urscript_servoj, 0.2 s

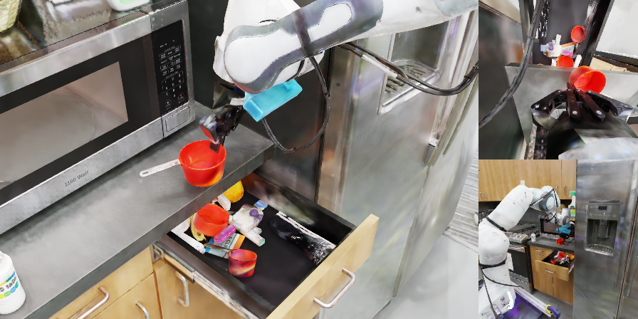R joints -11 46 20 -84 -7 138 -6, 760 90 87, 16 17 -97, -23 97 13, 6. Camera 101 603 720, 59 -51 -63, -66 -75 0
servoj([-0.1911, 0.7989, 0.3456, -1.4689, -0.1168, 2.4102, -0.1122])
rq_move(238)

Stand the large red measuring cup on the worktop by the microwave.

servoj([-0.1335, 0.9753, 0.3269, -1.1909, -0.1261, 2.3210, -0.1151])
rq_move(255)
